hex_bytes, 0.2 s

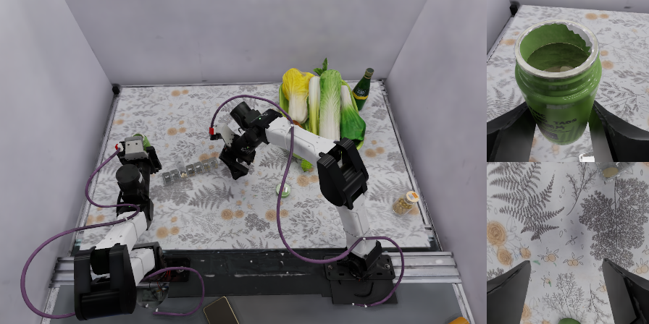R -42 864 494, -56 82 -6, 21 22 95, 70. L -331 799 521, -15 8 99, 99 0 15, 49. Camera 950, -2 86 51, 100 2 0

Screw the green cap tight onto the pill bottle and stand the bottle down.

64A8106CB6C865A9E43F1800800800800800800EE1
